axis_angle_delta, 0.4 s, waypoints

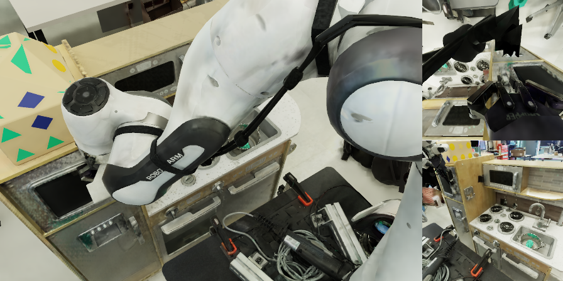R 509 330 338, 27 0 -96, -2 100 -1, 26. Camera 13 347 1006, 54 -31 -78, -50 -87 0

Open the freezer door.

position: -1.3 0.3 -0.1; rotation: 0.05 0.08 -1.00 3.9; gripper: 0.0
